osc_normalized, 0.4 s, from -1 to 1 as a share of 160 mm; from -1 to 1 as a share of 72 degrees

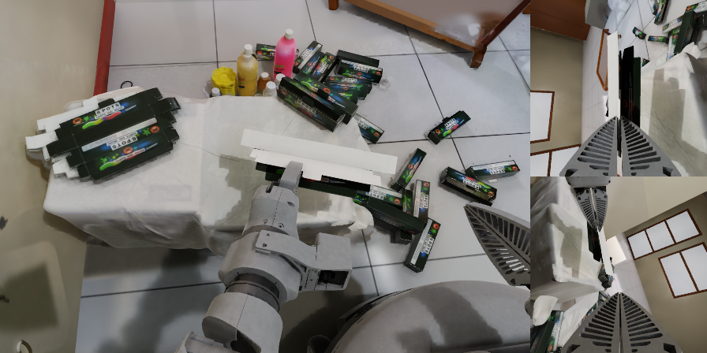R 424 56 504, 91 31 -28, 37 -28 89, 0. L 540 287 447, 80 -37 -47, -47 8 -88, 3. Camera 318 392 908, 42 -10 -90, -12 -99 6

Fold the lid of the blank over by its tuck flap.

[0.199, 0.199, -0.033, -0.109, -0.055, 0.088, 1.00, 0.204, -0.392, 0.123, -0.075, -0.114, -0.069, 1.00]
